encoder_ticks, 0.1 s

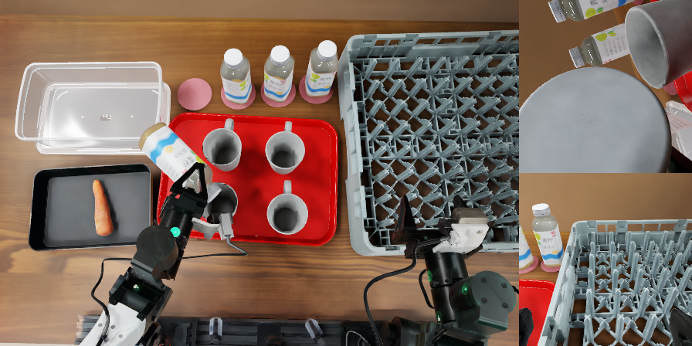R joints -16 22 21 -14 -15 -4, 252 -275 233, 96 1 -27, 1 -100 -1, 88. L joints -22 57 12 30 -11 107, 309 146 176, 94 -22 -25, -16 36 -92, 59. Camera 145 5 880, 23 2 -97, 2 -100 -2
1866,2298,2286,1885,1877,2000,88,1794,2698,2188,2385,1923,3260,59

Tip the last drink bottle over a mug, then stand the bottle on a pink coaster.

1866,2298,2286,1885,1877,2000,88,1786,2686,2174,2380,1905,3276,18
